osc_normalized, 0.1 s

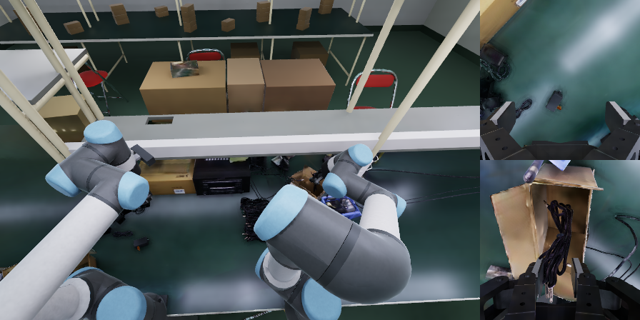R 471 -408 186, 37 20 -91, -68 72 -12, 26. L 336 288 317, 1 0 -100, -66 -75 -1, 85. Camera -96 -50 967, 66 -2 -75, -4 -100 0

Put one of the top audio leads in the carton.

[0.005, -0.003, -0.037, 0.003, 0.014, 0.000, 1.00, 0.000, 0.000, 0.000, 0.000, 0.000, 0.000, -1.00]
